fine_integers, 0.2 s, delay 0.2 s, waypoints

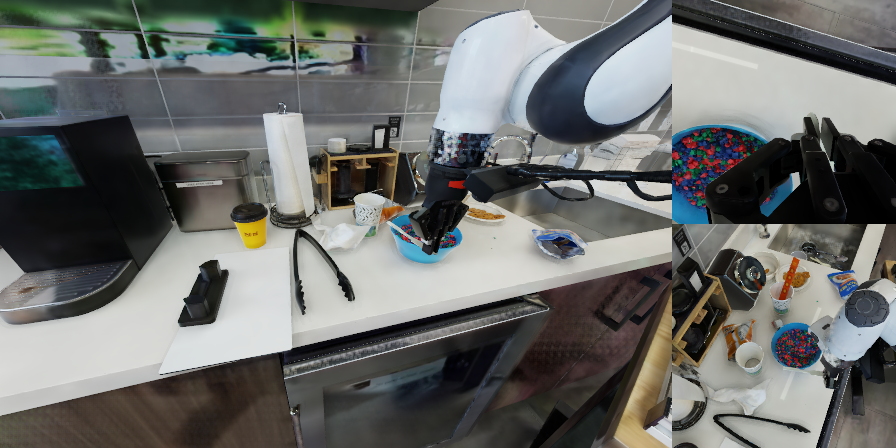R 402 308 108, 1 1 -100, 8 100 1, 13. Camera 186 667 370, 74 -47 -49, -54 -84 0
40154,30826,10775,1214,31315,176,1339

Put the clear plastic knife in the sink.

39737,30423,11080,1048,31440,31,0
